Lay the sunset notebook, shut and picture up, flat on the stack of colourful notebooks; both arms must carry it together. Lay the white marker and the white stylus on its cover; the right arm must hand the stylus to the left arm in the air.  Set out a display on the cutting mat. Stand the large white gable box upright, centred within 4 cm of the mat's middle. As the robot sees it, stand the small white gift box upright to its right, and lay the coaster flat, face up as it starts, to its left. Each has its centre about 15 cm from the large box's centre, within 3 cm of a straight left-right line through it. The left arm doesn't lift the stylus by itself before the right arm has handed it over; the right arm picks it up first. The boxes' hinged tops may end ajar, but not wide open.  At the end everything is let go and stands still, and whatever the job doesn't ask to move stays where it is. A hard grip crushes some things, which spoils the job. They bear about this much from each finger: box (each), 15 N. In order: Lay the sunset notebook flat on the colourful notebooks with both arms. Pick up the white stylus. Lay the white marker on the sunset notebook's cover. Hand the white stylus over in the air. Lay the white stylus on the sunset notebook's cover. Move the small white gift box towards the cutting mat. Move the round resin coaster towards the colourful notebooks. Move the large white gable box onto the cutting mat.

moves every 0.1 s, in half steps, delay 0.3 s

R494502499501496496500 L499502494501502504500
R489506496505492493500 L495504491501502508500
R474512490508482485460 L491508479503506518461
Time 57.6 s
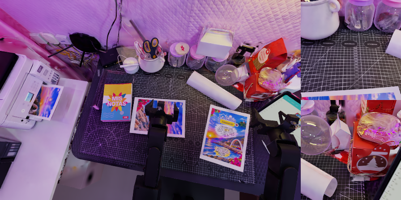C571 R615666287511536593599500488099e611678170 L506670301516540590599497484100e476678187

R469524481509476478460 L489516467502508526461
R468534477508474474468 L484516460503508530476
R464534479508472474489 L492512461505512530500
R460538480506472475500 L492510461505512530500
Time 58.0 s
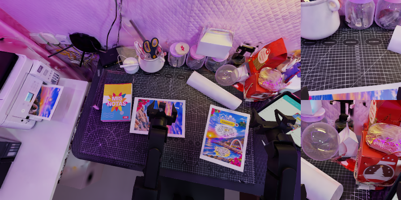C571 R609664287503526597600492499064e614677167 L504673298514541590598507482064e473677185

R462540478506472473500 L488512459503510530500
R460540478506472475500 L490512459505510530500
R462540478508472474500 L492512459505512530500
R462540478508470474500 L492514459502512528500
